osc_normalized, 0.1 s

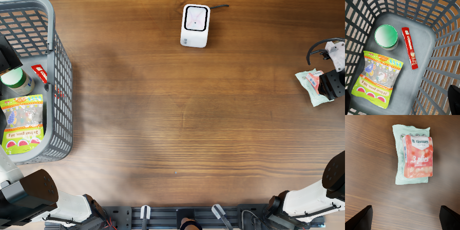R 339 -411 167, 21 -7 -98, 34 -93 13, 69. L 334 426 316, 40 21 -89, 45 -89 -1, 91. Camera 30 29 904, 30 0 -95, -2 -100 -1

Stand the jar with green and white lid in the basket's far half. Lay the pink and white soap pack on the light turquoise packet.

[-0.001, 0.002, -0.002, 0.000, 0.000, 0.000, -0.38, 0.001, -0.002, 0.000, 0.000, 0.000, 0.000, -0.79]
